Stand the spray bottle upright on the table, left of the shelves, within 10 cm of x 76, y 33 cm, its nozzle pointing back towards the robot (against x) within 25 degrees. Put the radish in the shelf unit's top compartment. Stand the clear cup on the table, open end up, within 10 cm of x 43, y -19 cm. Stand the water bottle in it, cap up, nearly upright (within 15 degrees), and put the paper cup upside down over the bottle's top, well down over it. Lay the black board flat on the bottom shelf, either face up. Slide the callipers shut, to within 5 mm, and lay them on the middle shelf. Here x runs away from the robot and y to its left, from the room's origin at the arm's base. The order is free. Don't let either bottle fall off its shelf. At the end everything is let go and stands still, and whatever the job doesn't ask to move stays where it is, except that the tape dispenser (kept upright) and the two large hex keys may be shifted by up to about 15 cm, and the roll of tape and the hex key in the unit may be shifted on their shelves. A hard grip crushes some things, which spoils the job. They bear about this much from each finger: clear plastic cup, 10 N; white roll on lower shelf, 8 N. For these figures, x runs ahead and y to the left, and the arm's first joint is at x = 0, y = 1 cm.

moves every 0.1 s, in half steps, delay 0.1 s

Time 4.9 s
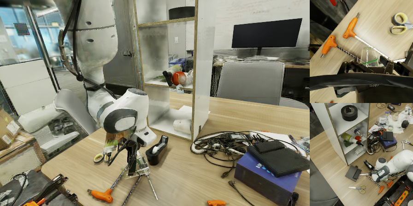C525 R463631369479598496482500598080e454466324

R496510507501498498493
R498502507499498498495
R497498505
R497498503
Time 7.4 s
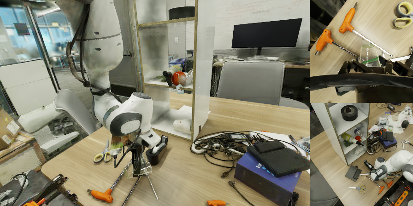C525 R468635371480598495483501599073e455470327

R504440501
R504418501
R504422501
R501434498
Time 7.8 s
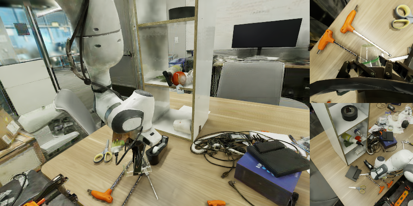C525 R468632371478597495482501598073e454469326

R500452494
R499464490
R497472488
R497474488
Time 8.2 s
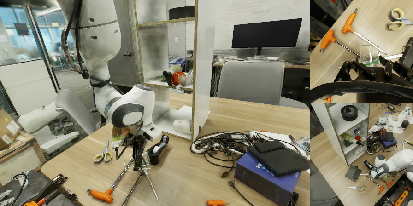C525 R469628372479598496482500598073e453465324

R497476488
R497480490
R498488494
R497496497
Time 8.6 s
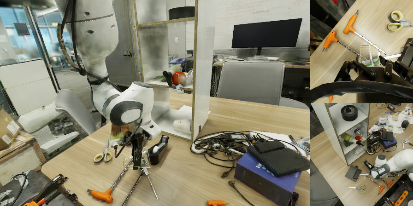C525 R469625371480598496481500598073e452463323

R496504499
R494508502
R497508503
R497508505
